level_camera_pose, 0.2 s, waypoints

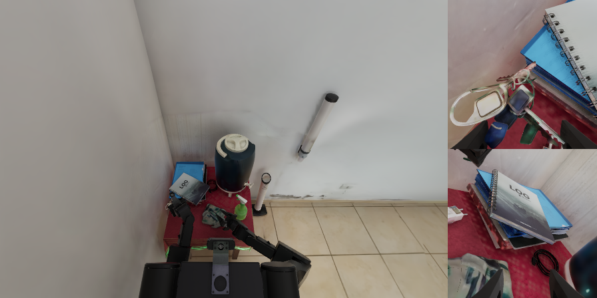R 9 1067 480, -71 14 68, 51 -57 65, 35. L -273 1093 546, -46 69 55, 77 0 64, 54. Camera 1228, 2 72 69, 100 -3 0
R502767370429514568551443565035 L432773386454569555577500564054

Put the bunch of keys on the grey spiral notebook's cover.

R502767370429514569551443565036 L434771395455570555577499564048
